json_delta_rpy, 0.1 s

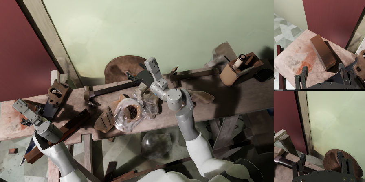R 574 -245 192, 96 11 -25, 12 -99 1, 72. L 698 265 86, 81 26 -52, 32 -95 1, 72. Camera 120 43 989, 39 -26 -88, -55 -83 0

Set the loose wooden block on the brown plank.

{"left": {"position": {"x": 7.6, "y": -5.1, "z": -0.7}, "rotation": {"roll": -0.6, "pitch": 0.3, "yaw": 1.0}}}
